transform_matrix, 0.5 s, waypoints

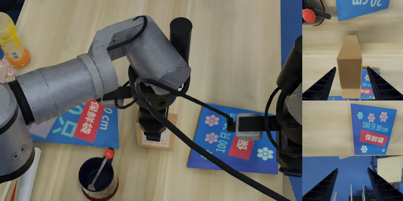R 389 -233 206, -1 0 -100, 100 0 -1, 68. L 448 19 129, -1 0 -100, 100 0 -1, 69. Camera 136 -10 884, 44 6 -90, 14 -99 0
right matrix: 0.003 1.000 -0.007 0.389 1.000 -0.003 -0.001 -0.233 -0.001 -0.007 -1.000 0.206; gripper: 0.068
left matrix: -0.001 1.000 -0.007 0.448 1.000 0.001 0.000 0.019 0.000 -0.007 -1.000 0.129; gripper: 0.069

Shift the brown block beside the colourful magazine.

right matrix: 0.004 1.000 -0.007 0.389 1.000 -0.004 -0.003 -0.233 -0.003 -0.007 -1.000 0.206; gripper: 0.069
left matrix: -0.003 1.000 -0.006 0.444 1.000 0.003 -0.001 0.032 -0.001 -0.006 -1.000 0.196; gripper: 0.070
